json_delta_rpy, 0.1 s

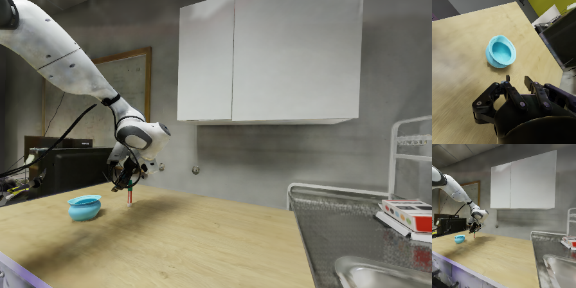R 501 106 119, -6 68 -73, 68 57 47, 43. Camera 26 -526 325, 94 34 -1, 34 -94 3

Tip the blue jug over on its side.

{"arm": {"position": {"x": -2.5, "y": 1.5, "z": -1.1}, "rotation": {"roll": -1.6, "pitch": -1.5, "yaw": 3.5}, "grip": 0.48}}
